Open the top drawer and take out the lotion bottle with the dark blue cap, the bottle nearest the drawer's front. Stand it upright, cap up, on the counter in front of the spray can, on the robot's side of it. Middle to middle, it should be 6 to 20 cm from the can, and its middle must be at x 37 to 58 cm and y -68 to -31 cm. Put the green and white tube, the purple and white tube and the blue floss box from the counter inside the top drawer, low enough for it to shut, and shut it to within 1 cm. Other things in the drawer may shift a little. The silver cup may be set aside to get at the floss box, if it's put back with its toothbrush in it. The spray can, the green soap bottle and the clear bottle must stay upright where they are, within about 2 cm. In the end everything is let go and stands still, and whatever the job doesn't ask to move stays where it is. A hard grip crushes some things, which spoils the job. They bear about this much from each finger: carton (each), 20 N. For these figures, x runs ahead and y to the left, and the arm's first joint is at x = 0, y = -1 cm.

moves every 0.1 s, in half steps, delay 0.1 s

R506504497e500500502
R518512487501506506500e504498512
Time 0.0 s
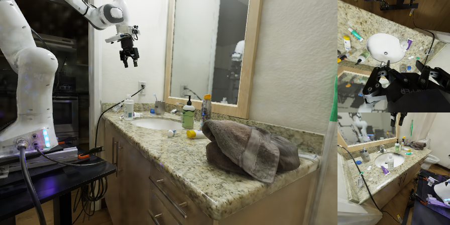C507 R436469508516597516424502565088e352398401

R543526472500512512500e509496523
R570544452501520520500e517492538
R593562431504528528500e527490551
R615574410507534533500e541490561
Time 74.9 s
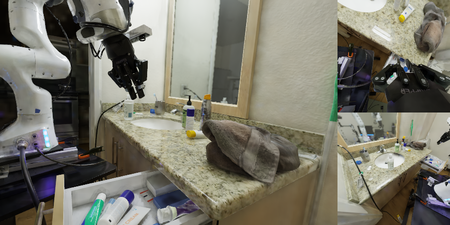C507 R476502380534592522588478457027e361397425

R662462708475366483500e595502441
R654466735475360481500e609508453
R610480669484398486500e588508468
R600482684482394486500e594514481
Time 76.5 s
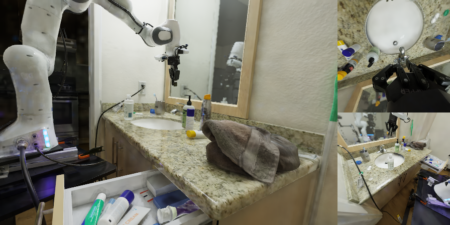C507 R500490517509597523462482591027e396406435

R420508725483404476500e520552604
R427508688485416478500e511550593
R438508652487430480500e507544580
R454506617492444483500e503538564
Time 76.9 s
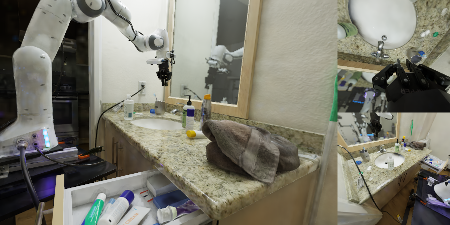C507 R484490550510598519424495565027e397411448

R472504578494460489500e504528546
R492502545495476493500e506522529
R505502522497486496500
R510502513497490496500
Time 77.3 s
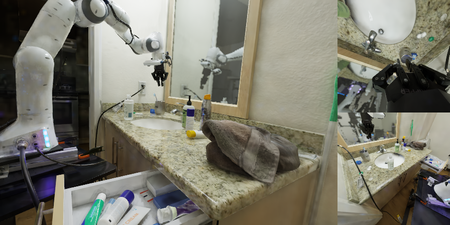C507 R478491561512597519414501551027e396414454

R508502511498492498500
R506502511498492498500
R506502511500492498500
R506504511500494498500
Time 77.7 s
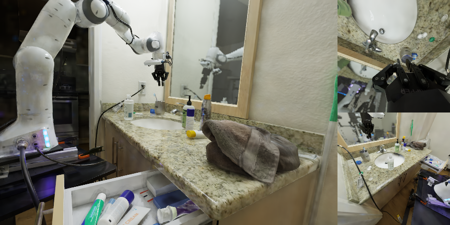C507 R479490561512598518413502550027e397415455

R503504510
R501502506
R499500504
hold
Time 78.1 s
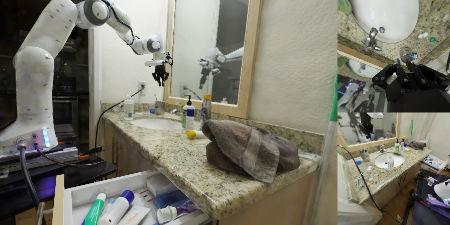C507 R479491563513597518412502548027e398416456

hold
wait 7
R501512510
R505524522
R510546541
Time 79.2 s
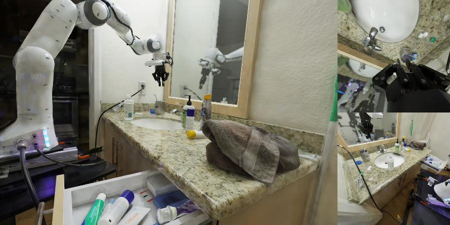C507 R479491563513597518412502548027e398417456

R516564560500500498500
R521564564
R525566567
R529560565501504496500
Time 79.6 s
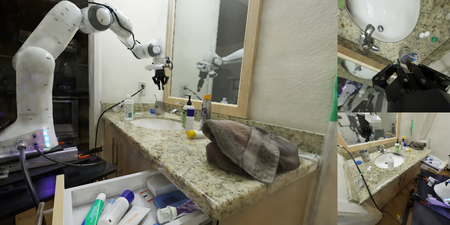C507 R479499568512598517411503546027e400421461

R529552561503504495500
R527540553503506495500
R524536543503506495500
R523530533503504495500
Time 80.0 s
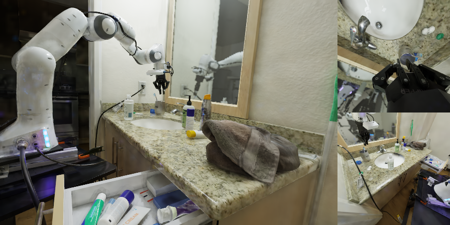C507 R481506574512598516411504546027e403428466

R520528528503504495500
R517524524504504497500
R517522520504504497500
R517522520504504497500
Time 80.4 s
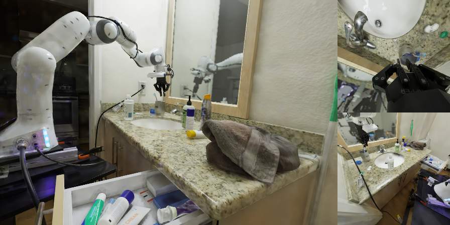C507 R482510576513598516411504546027e404431468

R517522520504504497500
R515520520506504497500
R515516518506504497500
R512510514504504497500
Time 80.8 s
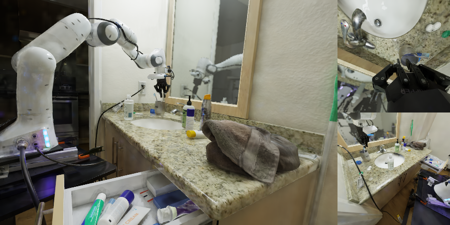C507 R483513577513598516411504546027e405433469

R512506513504504497500
R510504513504504497500
R510504513504504497500
R510504511504504497500
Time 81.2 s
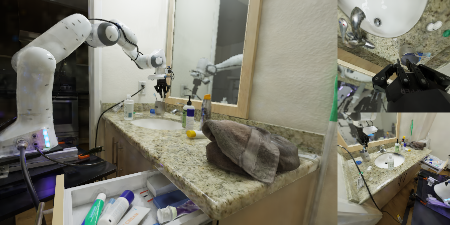C507 R483513578513598516411504546027e405434470

R507504507
R505504503
hold
hold
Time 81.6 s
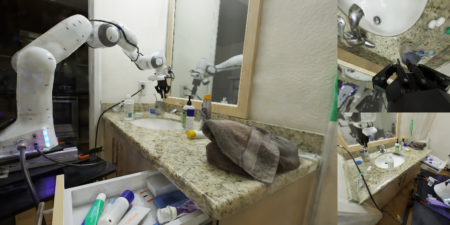C507 R484514579514597517412504548027e405435470

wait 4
R502520502
R505542507
R510558511
R510564513
R510550513
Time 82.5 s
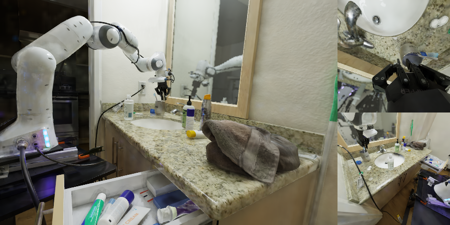C507 R485519579514597517412504548027e406437471

R510536511
R507524509
R507512507
R505506505
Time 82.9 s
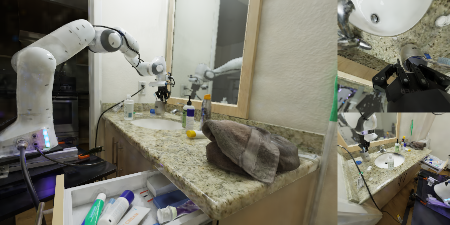C507 R485525580514597517412505548027e407440473

R505502503
R503502504
R502502502500500500472
R502502502500500500472
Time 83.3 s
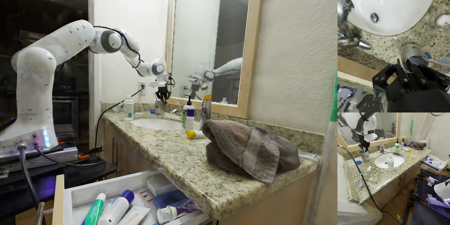C507 R486525581514597517412505548026e408441473

R502502502500500500476
R502502500500500500486
R500502500500500500495
R500502500500500500495
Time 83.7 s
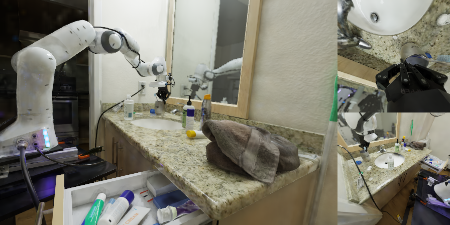C507 R486525581515597518412505548005e408441473

R500502500500500500495
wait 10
R500492500
R500482500
R500472500
R500462498
R500462498
R497468496
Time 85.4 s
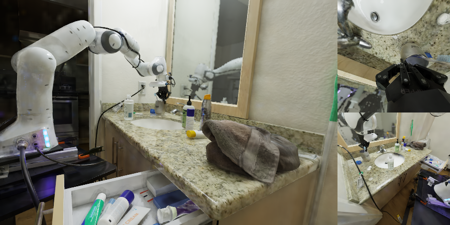C507 R486524581515597518412505548005e408441473

R495472495
R493476493
R493476493
R493476493
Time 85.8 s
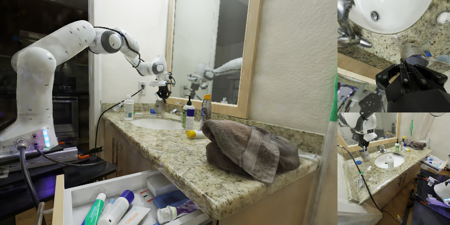C507 R487523582515597518412505548005e408441473

R493478493
R493482495
R495488495
R495494495
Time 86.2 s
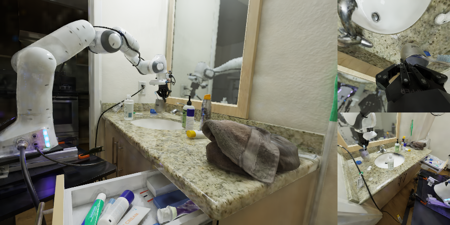C507 R486521581515597518412505548005e407441473

R497500496
R497504496
R497504496
R498504498
R498504498
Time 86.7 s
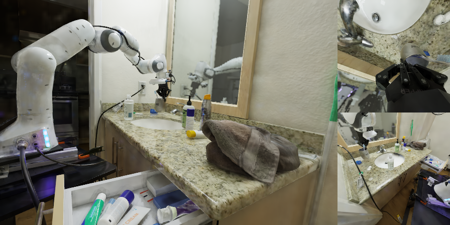C507 R486520581515597517412505548005e407440473

hold
hold
hold
hold
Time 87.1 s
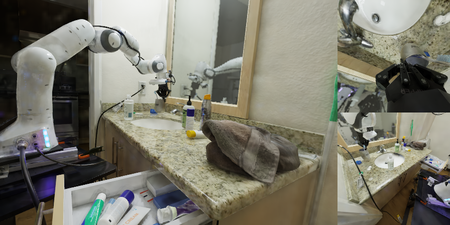C507 R486521581515597517412505548005e407440473

hold
R511498490
R524500483500500498495
R544500466497500496495
R556500454
R549502461497498494495
R545504463499496494495
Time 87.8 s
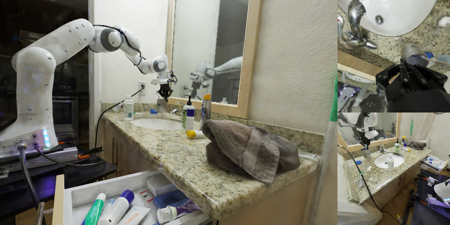C507 R491520576516597516413506549005e408440471

R540504468499496494495
R537506473499496494495
R533510475499496496495
R528512480
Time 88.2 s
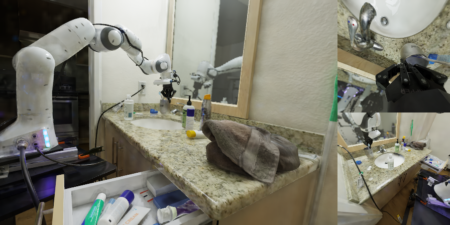C507 R496521571517597515413508549005e410439470

R524512485
R520512487
R517510492
R514514496
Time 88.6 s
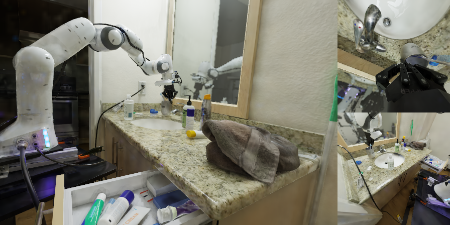C507 R499523569517597515413508549005e411439469

R512516498
R510516501
R510514503
R510510503
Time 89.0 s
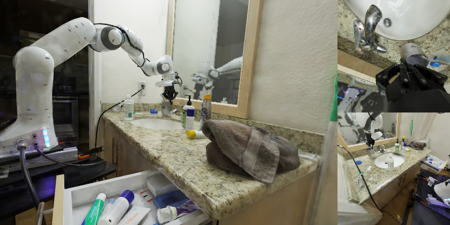C507 R499524568517597515413508549005e411439468

R511508505
R511506505
R511506505
R511506505
R511506505
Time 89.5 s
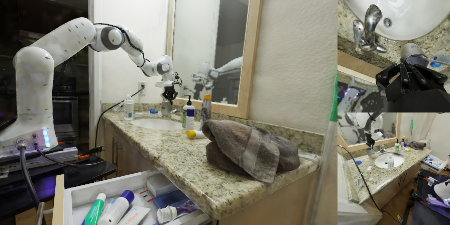C507 R500524568518597515413508549005e411439468

R508506503
R507506505
R505506505
R503506506
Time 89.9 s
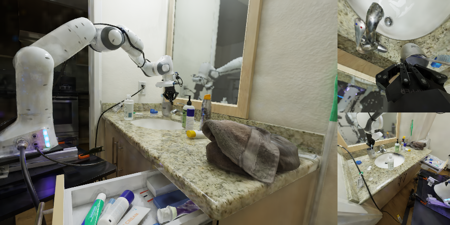C507 R501525568518597516413509548005e412439468

R503506504
R503506504
R503506504
R501506504
R501506504
R500506502
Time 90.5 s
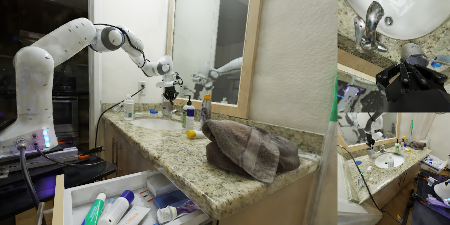C507 R501525568518597516413509548005e412440468

R498506500
R498504500
R496504501
R496504501
R496506499498500500519
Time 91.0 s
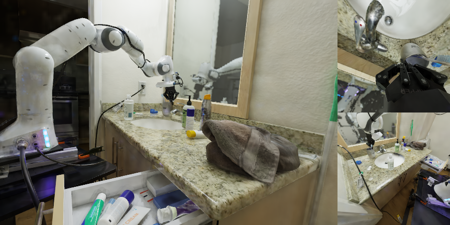C507 R501525568519597516413509548005e412440469

R498506498498500500519
R498506498498500500518
R498496500500500500508
R498462498
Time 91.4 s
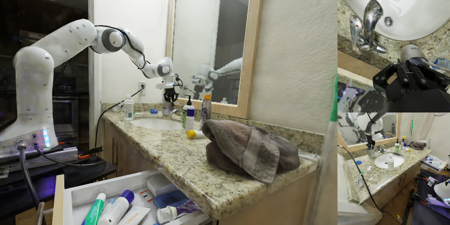C507 R501528568518597515412509547024e412441469

R493434495
R481402491
R466378485
R446400503503500504500
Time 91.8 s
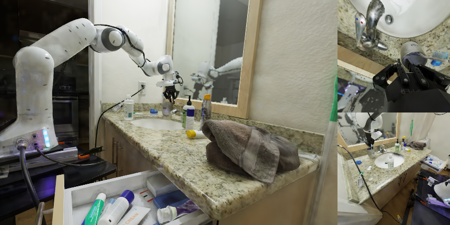C507 R501521569519597517412509547023e411439468

R431434526507500505500
R419474545509502507500
R434500531505504507500
R437506539507504507540
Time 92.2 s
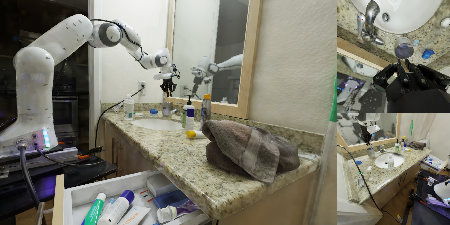C507 R494511575519596520411507546023e408435468

R438504547511504505540
R434504560515504506540
R446504546513504504535
R442514544513502506525
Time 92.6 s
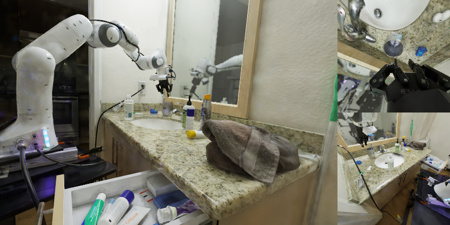C507 R486511583518595524411505546050e406435469

R437524543515502506515
R428530548517504508506
R421546541517504508500
R418556532517504508500
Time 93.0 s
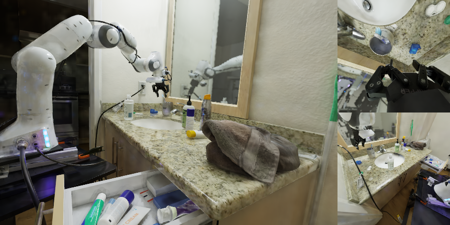C507 R479515591517594530411501545071e405435471

R424558519515504508500
R442544504511504509500
R451536495509504507500
R458530492509504507500
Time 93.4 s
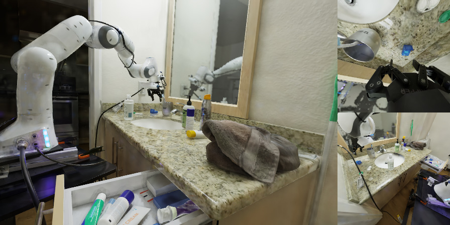C507 R469523596515592536410497544071e403435472

R460528491509504505500
R462524489507504505500
R466518487507506505500
R470512486505506505500
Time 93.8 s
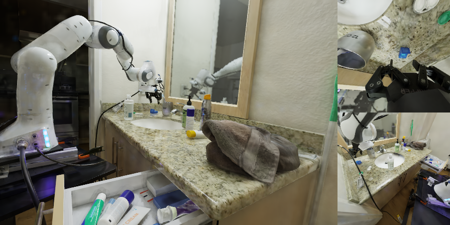C507 R465528597514591540410495544071e403435472

R472510486505506505500
R474508485505506505500
R474508485505506505500
R476508485505504505500
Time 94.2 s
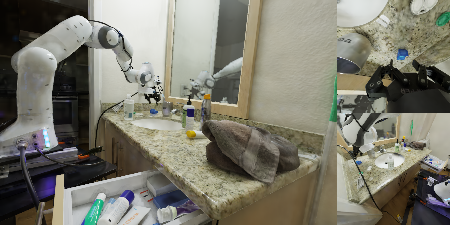C507 R463531597513590541410493544071e403435473

R480502485503504506500
R484498484503504504500
R488494484501504504500
R490494483501506504500
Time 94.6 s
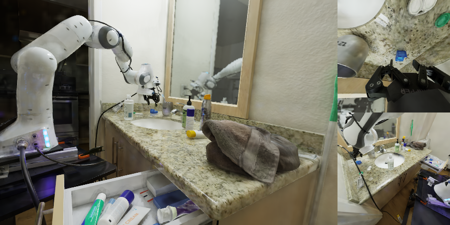C507 R461533598513590542410492544071e402435473

R490494483501506504500
R490494483501506504500
R492492483
R494492485
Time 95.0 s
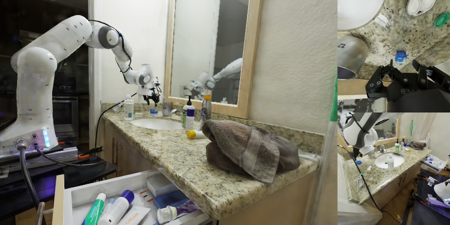C507 R460533597512590543411491545071e402435472

R496492486
R501496492
R501500496
hold
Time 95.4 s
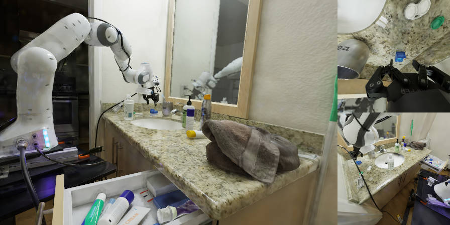C507 R459531595512590542412490546071e401432471

R503504504
R503502504
R503502506
R503502506
R503502506
R503502506
R503502506
R503502506
R504526516
R506552527500504498500
R511574539
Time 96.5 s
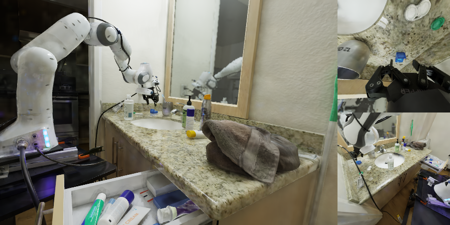C507 R459532595512590542412491546071e401433472

R514588546
R516576544
R520558540
R520532530
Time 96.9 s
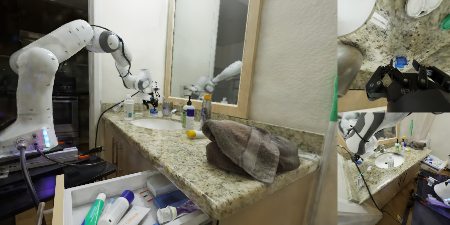C507 R459543599513590541412491547071e402440477

R517514522
R514502514
R512500511
R509502507
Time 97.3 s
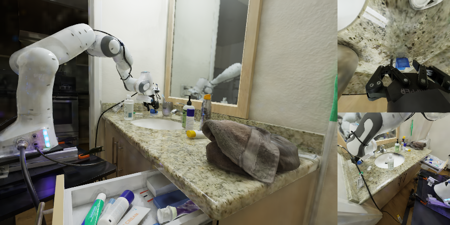C507 R460546601513590542413490548071e402445479

R509504505
R506506503
R504506501
R502504500498502498460
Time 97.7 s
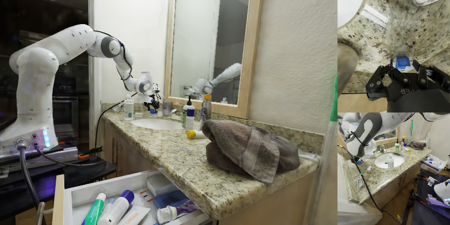C507 R461546602514589542413491548071e403445479

R502502500498502500460
R500500498498500500460
R500500498500500500460
R500500498500500500460
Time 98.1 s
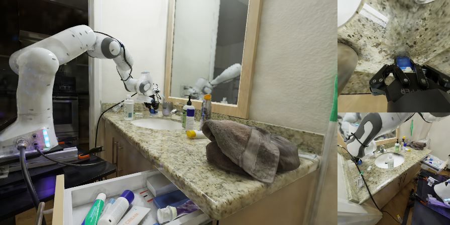C507 R462546603514590542413492548044e403446479

R499500496500500500460
R499500496500500500460
R499500496500500500460
R494482489
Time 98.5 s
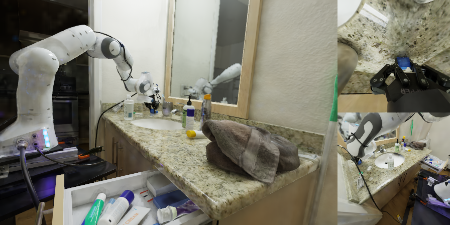C507 R462546603515590542413492548041e403446479

R491462479
R488432457
R483404436
R482404410
R481412390
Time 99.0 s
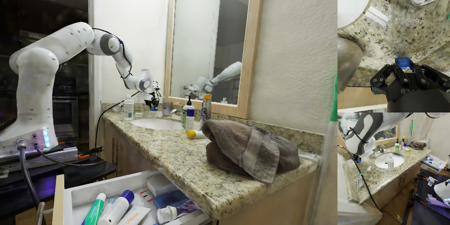C507 R462540601516589542413492548041e402441477

R476428382
R473442379
R471450381501496504490
R471452381503494504490
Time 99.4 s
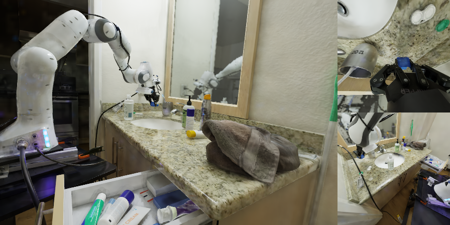C507 R463530588516590540414493550041e400428468

R471462407503494504490
R471460407504494501490
R471458407504496501490
R472456399504496501490
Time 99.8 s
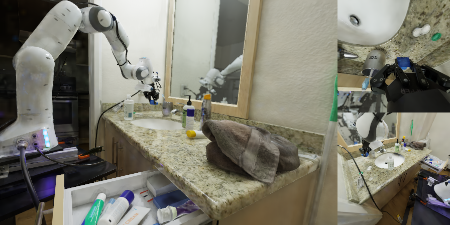C507 R463525575515590540414493550041e398419459

R474462417504496501490
R478458412504496499490
R477456408504496499490
R478454400504494499490
